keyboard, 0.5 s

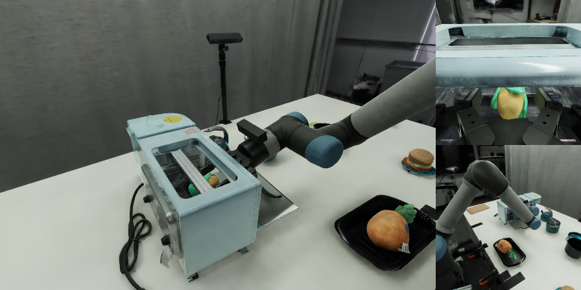R -24 374 465, -83 29 -48, -49 1 87, 73. Camera 508, -1 51 86, 100 2 0

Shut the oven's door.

> d17 r12 w10
